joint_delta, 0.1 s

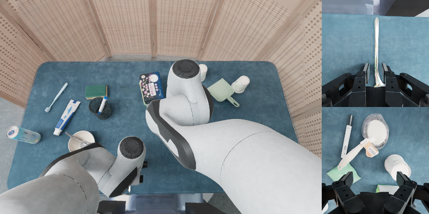R joints 45 7 -25 -134 4 140 131, 482 -80 153, 0 0 -100, -35 94 0, 80. L joints -49 3 18 -166 4 158 99, 253 107 30, -14 14 -98, -1 99 14, 24. Camera 230 -18 856, 36 0 -93, 2 -100 1

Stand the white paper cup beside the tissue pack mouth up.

R500500500500500500500501 L511399513499553409460500
